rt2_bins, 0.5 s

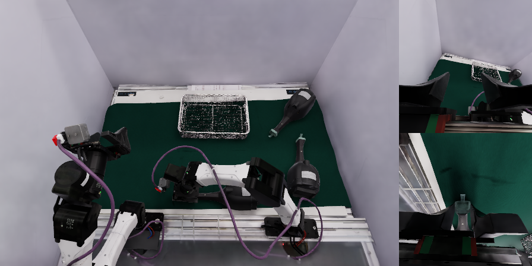R 110 93 18, -3 22 -97, 100 1 -2, 40. L 165 314 423, 100 9 3, 8 -97 24, 86. Camera -172 13 964, 54 6 -84, 5 -100 -4

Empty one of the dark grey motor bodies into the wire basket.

0 183 116 128 128 127 62 255 138 111 105 123 156 103 0
